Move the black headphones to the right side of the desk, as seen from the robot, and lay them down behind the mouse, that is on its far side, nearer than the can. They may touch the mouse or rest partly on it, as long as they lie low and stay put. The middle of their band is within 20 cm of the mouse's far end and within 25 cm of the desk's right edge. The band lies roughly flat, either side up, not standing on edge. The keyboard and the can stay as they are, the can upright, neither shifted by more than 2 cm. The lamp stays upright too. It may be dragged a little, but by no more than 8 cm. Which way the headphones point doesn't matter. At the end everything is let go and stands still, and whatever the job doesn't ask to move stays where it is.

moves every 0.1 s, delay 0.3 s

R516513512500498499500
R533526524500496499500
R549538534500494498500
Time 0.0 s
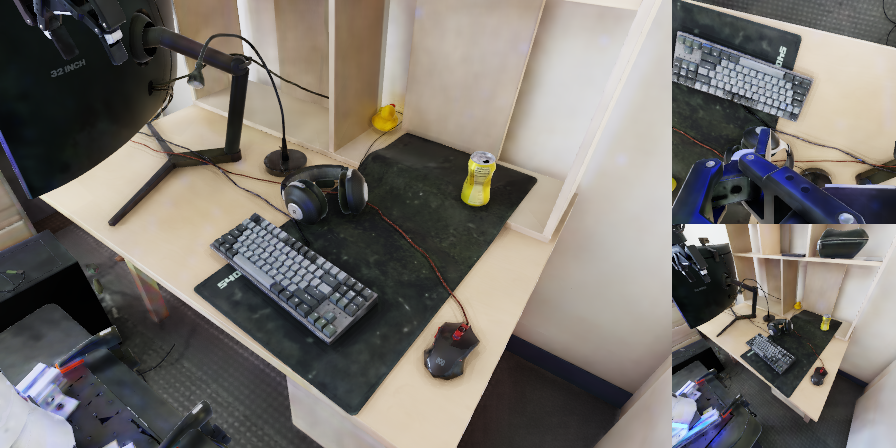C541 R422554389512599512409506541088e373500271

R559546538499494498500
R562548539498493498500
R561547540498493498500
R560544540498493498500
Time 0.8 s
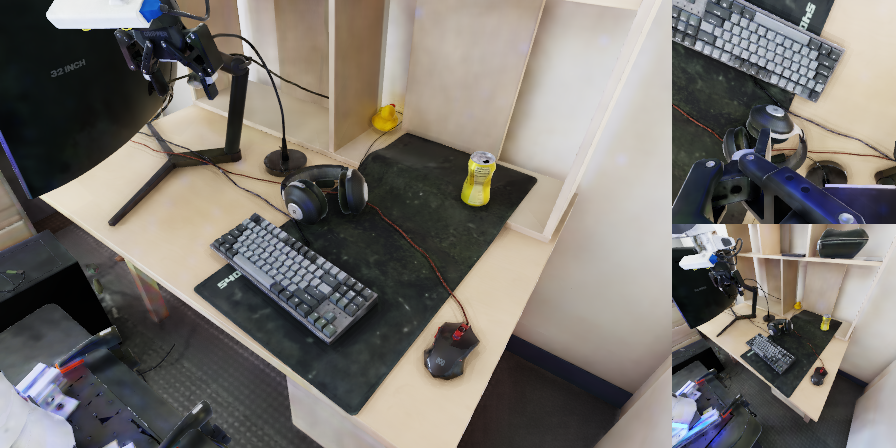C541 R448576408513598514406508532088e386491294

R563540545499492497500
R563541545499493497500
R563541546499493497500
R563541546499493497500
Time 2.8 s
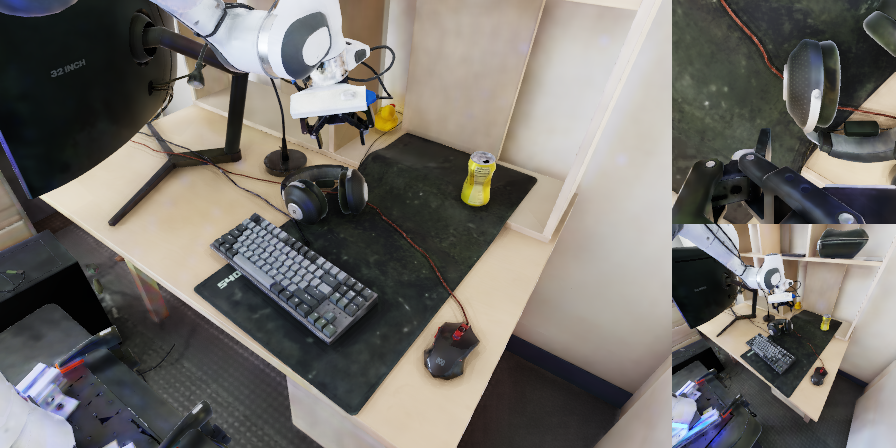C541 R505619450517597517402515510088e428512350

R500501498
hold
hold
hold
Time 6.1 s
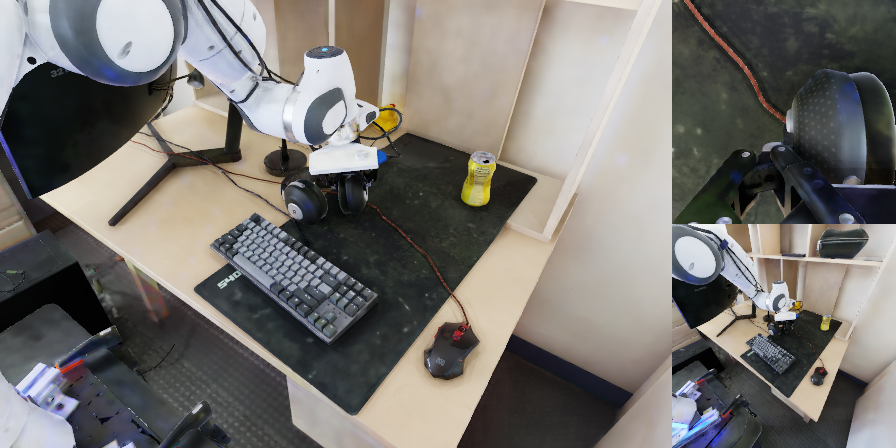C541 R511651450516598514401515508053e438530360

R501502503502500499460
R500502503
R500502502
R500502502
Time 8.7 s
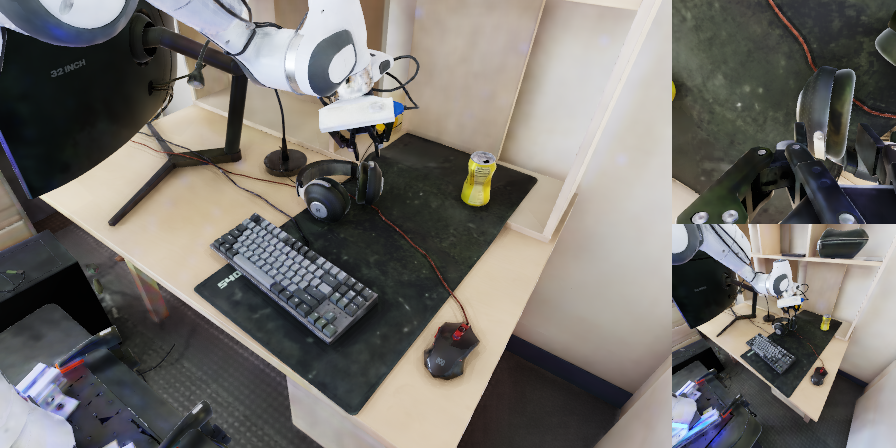C541 R518624449521596518402520509034e434518353

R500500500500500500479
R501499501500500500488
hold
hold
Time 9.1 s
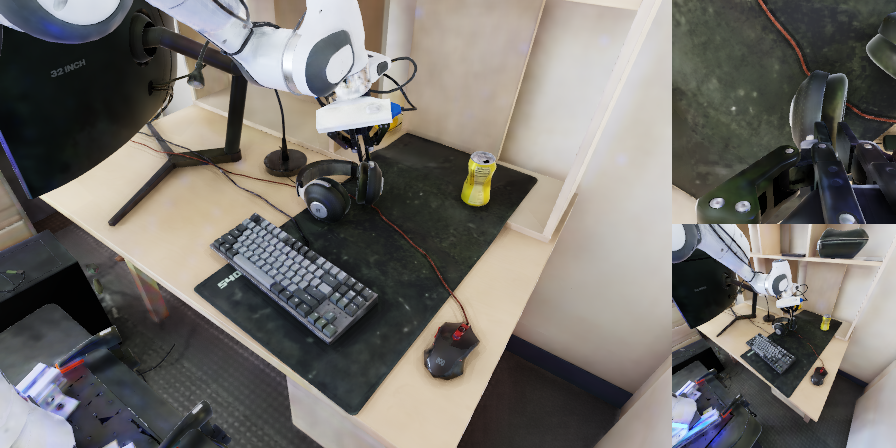C541 R517625448520596517402519509003e434517352

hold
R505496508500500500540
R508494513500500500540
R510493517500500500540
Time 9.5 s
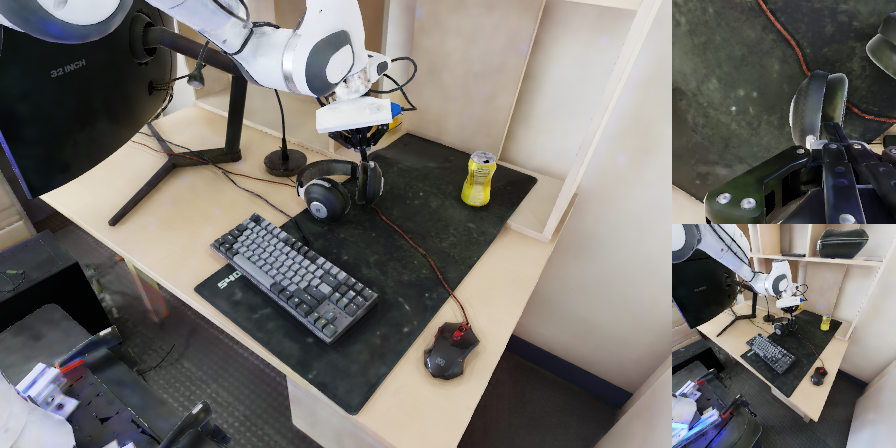C541 R517625448520596517402519509001e434518352

R509495516500500500540
R509498516500500500540
R509500515499500500540
R509501515499500500540
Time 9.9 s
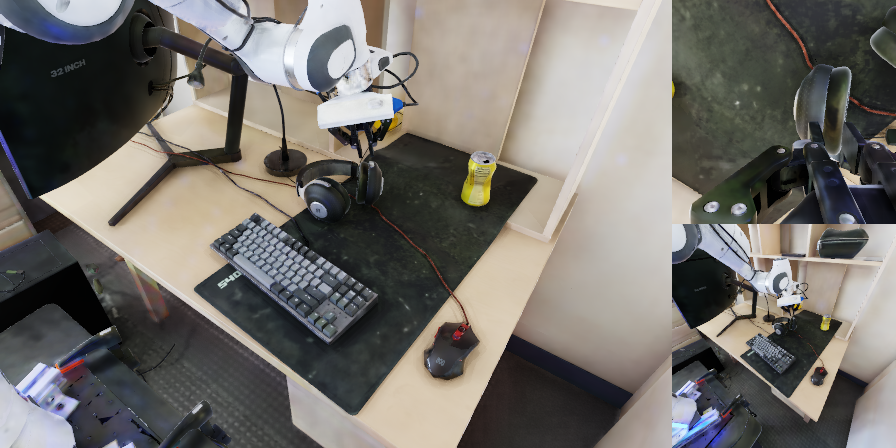C541 R518622450520596518402519509030e434518353

R508500516499500500540
R508500516499500500532
R508499516499500500523
R507500514499500500515
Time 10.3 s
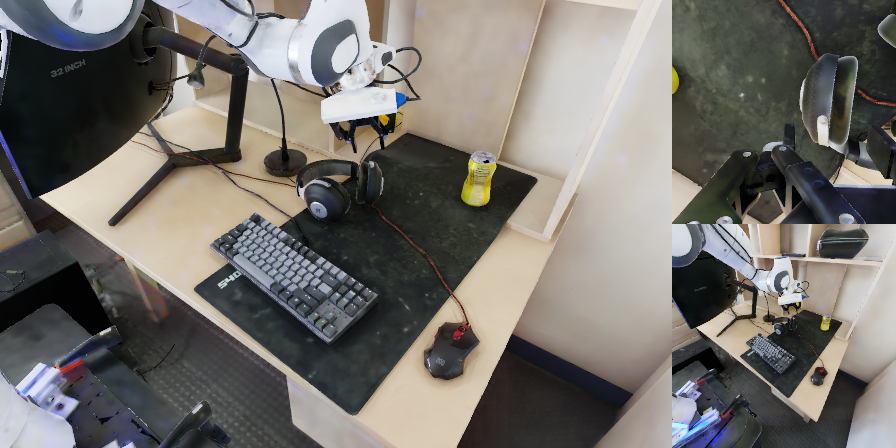C541 R520621453521596518402519509065e435520354

R505501512499500500506
R504502509
R503503508
R503503507
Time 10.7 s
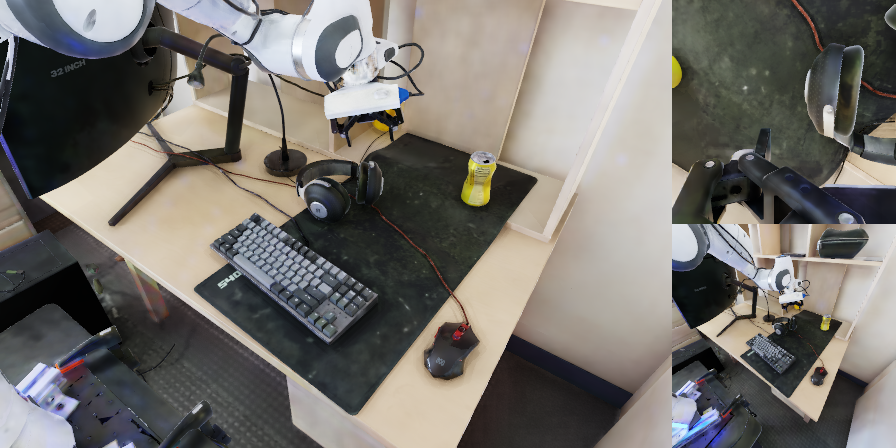C541 R521620455521596518402519509088e436522355

R502503506
R502502506
R502502504
R502501502
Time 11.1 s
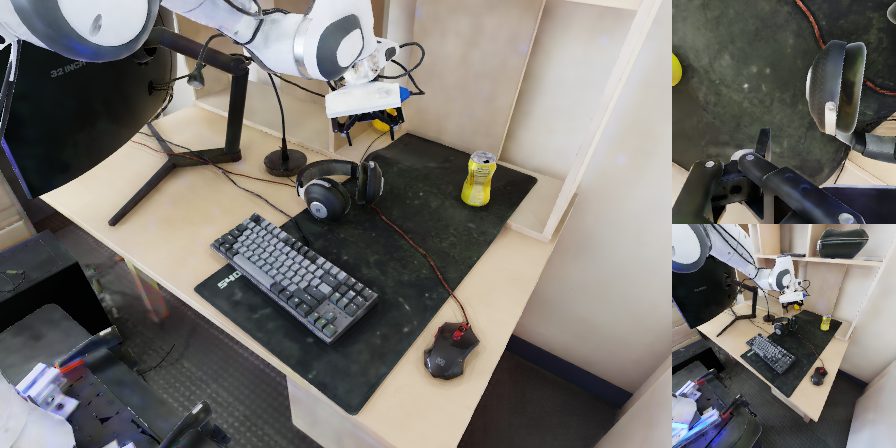C541 R521621456520596518402519509088e436523356

hold
R501499498
R501499498
R500499498
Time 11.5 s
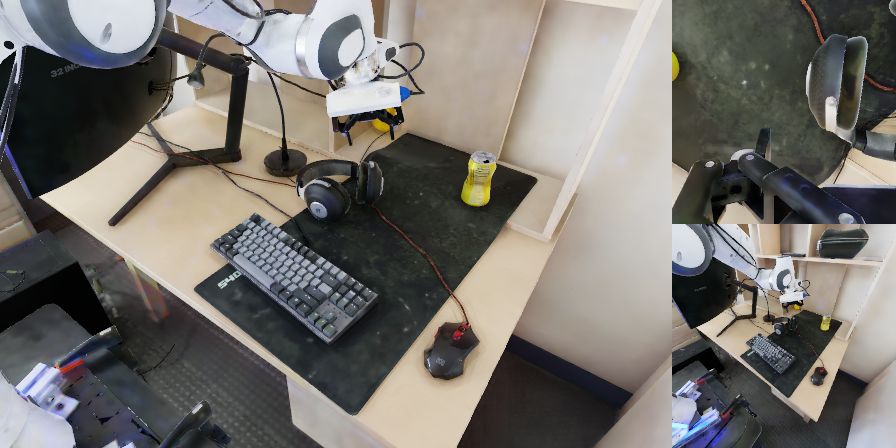C541 R522621457520596517402519508088e437524357

R500499498
R500499498
R499499498
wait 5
R499499498
hold
hold
hold
hold
R500515497501500508500
R501530496501500515500
R502528498501499514500
R506537505503498516500
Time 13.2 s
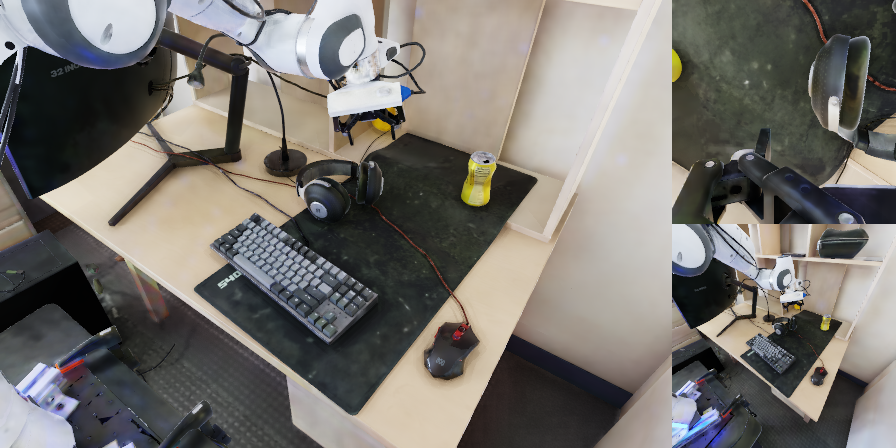C541 R522621457520597517402519509088e438525357

R506543513504497519500
R506535516504497515500
R509536519504498510500
R509535520504498505500
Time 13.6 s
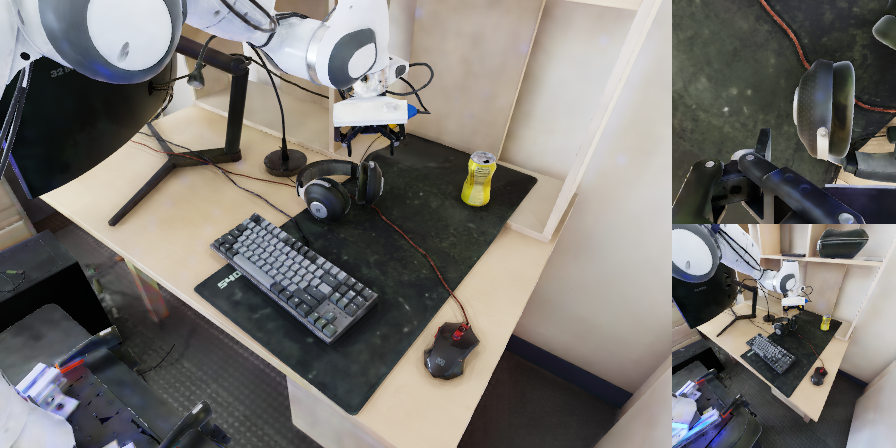C541 R520630453505599515401503510088e441529357

R506533520504498503500
R505525518504498502500
R506521516504499502500
R508518515505499501500
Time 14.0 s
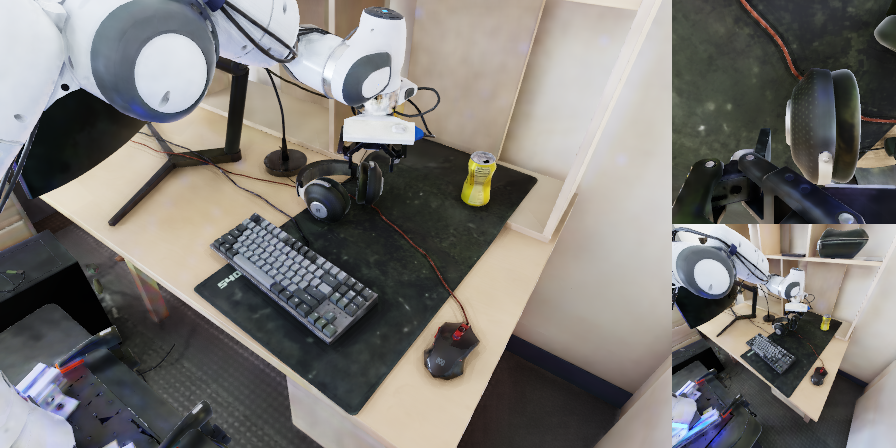C541 R520640454498599515400496509088e446537359

R507518515505499501500
R507516514505499501500
R507515515505499500500
R508515515505499500500
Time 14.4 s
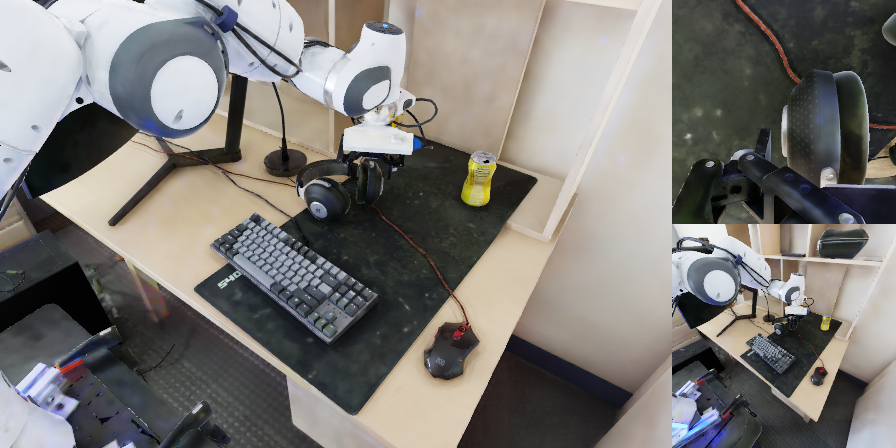C541 R520644455496599514401495509088e447541360

R508514515505499500500
R508515515505499500500
R508516515505499500500
R508513514505499499460
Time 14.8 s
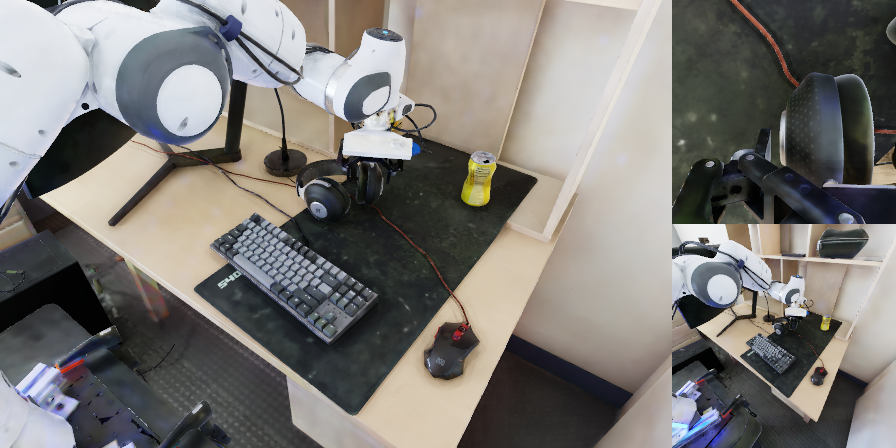C541 R520647456496599514401494509088e447544361

R508510514505499499460
R508508513505499499460
R509506512505499499460
R509506512505499500460
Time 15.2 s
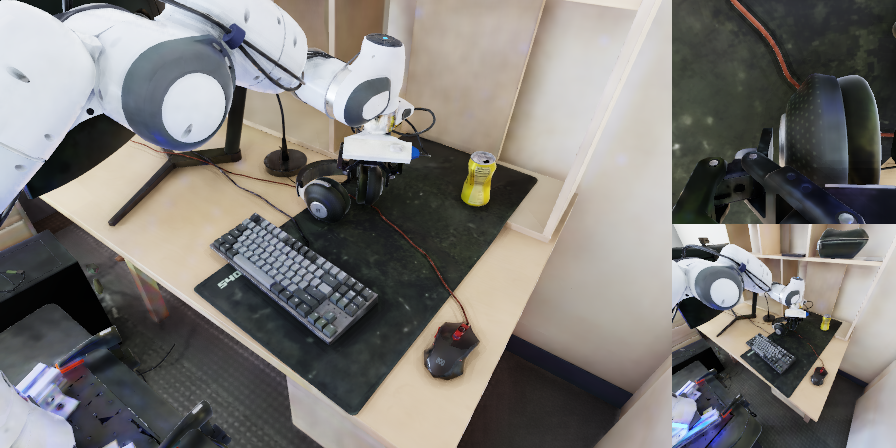C541 R520649456496599514401494509076e448545361

R507508511504499500460
R507509510504499500460
R507509510504499500460
R507509510504499500460
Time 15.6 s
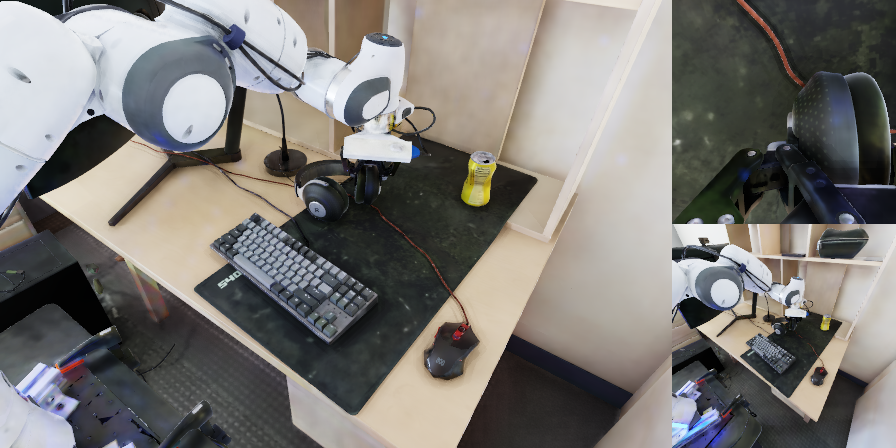C541 R520649457496599515401495509051e448545361

R507509509504499500490
R507509509504499500490
R507509509504499500490
R507508509504499500490
R507508509504499500490
R507509509504500500490
R507508509504500500490
R506508509504500500490
R506508508504500500490
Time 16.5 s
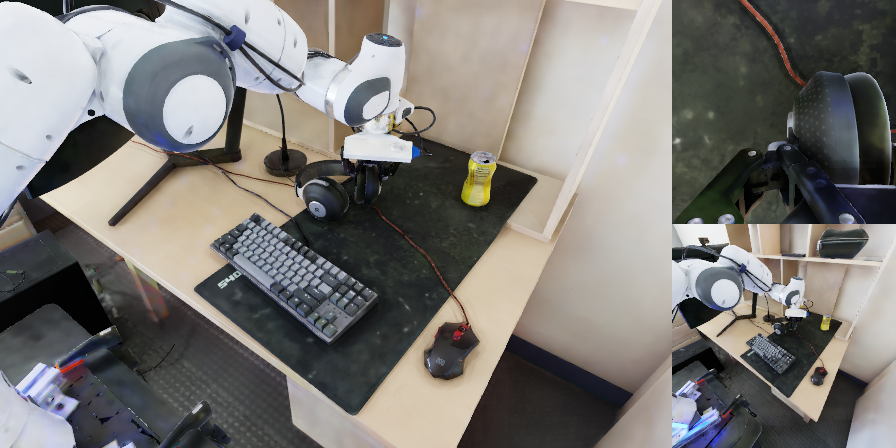C541 R520649457496599515400495508051e448546361

R506508508503500500490
R506508508503500500490
R506508508503500500490
R506496507503500500490
R506484506503500500490
R507463503503500500490
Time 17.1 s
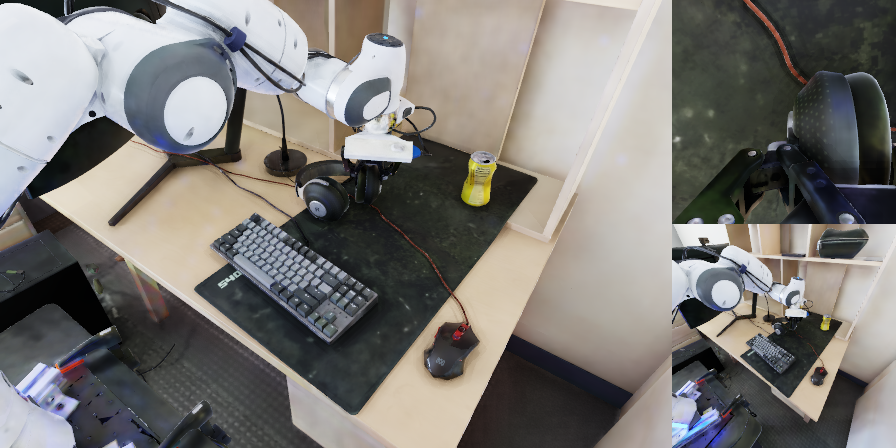C541 R520649458496599516400495508051e448546361

R508443499
R508425489
R506414479
R501432480
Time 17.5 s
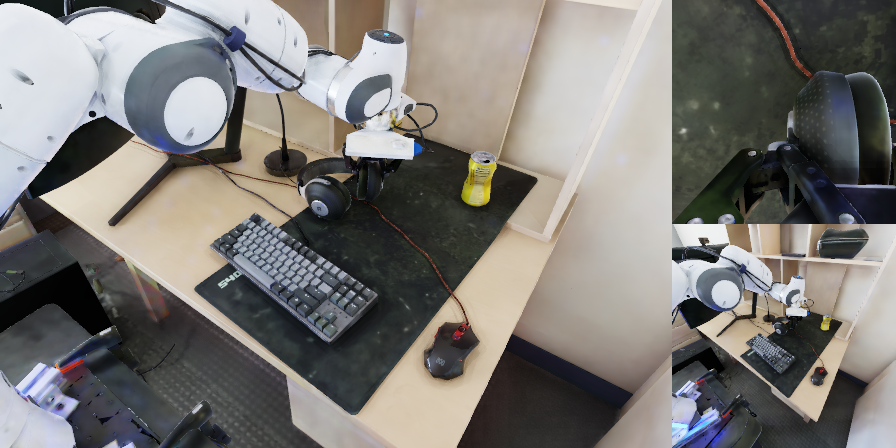C541 R523645459498598517400496508051e448544361

R496456483500499503490
R491480488500499503490
R488495491499499503490
R489499493499499503490
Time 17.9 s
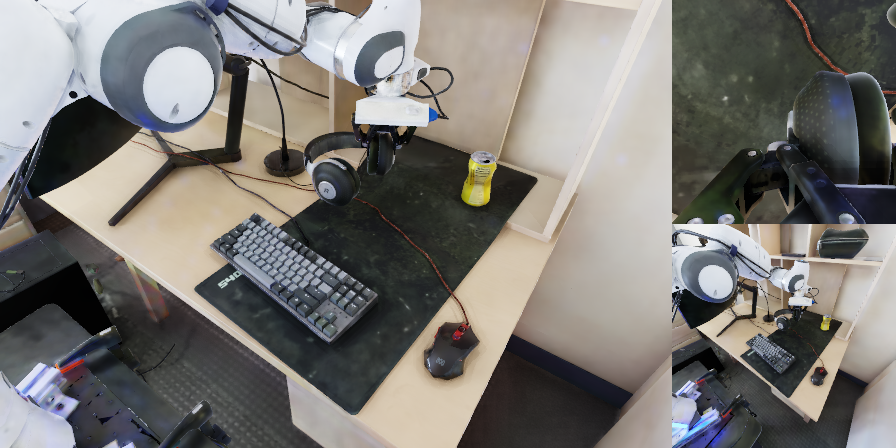C541 R527624456499598519400497509051e447538358

R491496494500499503490
R494492495
R496491495
R498492495
